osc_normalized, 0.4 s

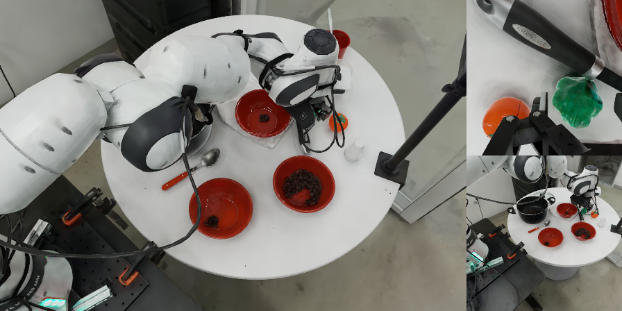R 793 -152 42, 19 0 -98, 16 99 4, 70. Camera 181 -385 950, 35 30 -89, 65 -76 0

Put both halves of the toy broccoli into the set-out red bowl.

[0.003, -0.001, -0.019, -0.001, -0.004, 0.001, -0.58]
